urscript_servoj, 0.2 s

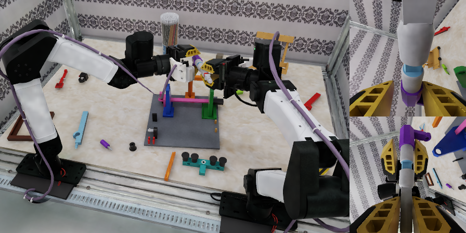R joints 16 51 38 -6 -48 87, 235 -106 268, 40 89 -23, -30 -11 -95, 14. L joints -43 93 50 38 11 74, 325 -69 242, 55 -83 -9, -30 -9 -95, 37. Camera -433 -181 755, 69 17 -70, 23 -97 -1
servoj([0.2746, 0.8831, 0.6590, -0.1125, -0.8380, 1.5269]) # right
rq_move(218) # right
servoj([-0.7470, 1.6282, 0.8780, 0.6655, 0.1980, 1.2862]) # left
rq_move(154) # left

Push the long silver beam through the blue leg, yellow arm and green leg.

servoj([0.2768, 0.8723, 0.6648, -0.1156, -0.8325, 1.5357]) # right
rq_move(255) # right
servoj([-0.7447, 1.6193, 0.8622, 0.6792, 0.1982, 1.2843]) # left
